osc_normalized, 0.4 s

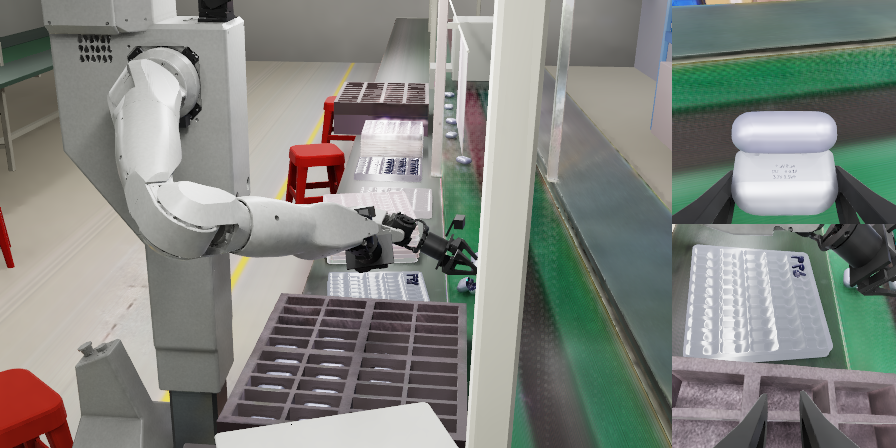R 459 -103 185, 14 78 -61, 98 -2 20, 20. L 697 129 87, 91 -17 -37, -18 -98 1, 59. Camera 547 -1749 877, -10 93 -34, 99 11 0

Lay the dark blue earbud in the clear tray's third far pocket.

[0.002, 0.003, 0.001, 0.000, 0.000, 0.000, 0.56, 0.065, -0.083, -0.236, 0.033, 0.133, 0.043, -0.22]
